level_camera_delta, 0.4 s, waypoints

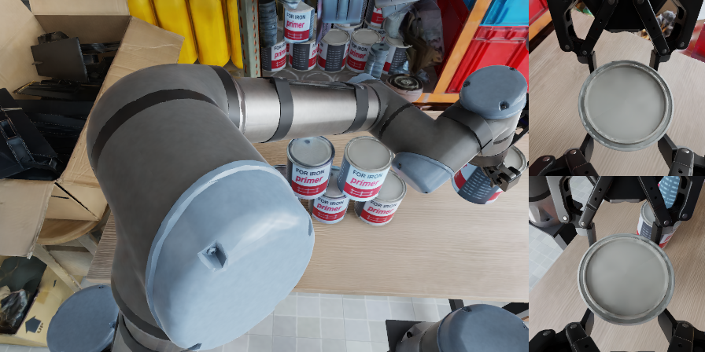R 510 566 464, -45 87 -23, -45 0 89, 76. L 438 563 427, 45 87 22, 45 0 -89, 77. Camera 754, -2 80 60, 100 3 0

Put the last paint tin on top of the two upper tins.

R471473495500513501499 L473471506501513498499
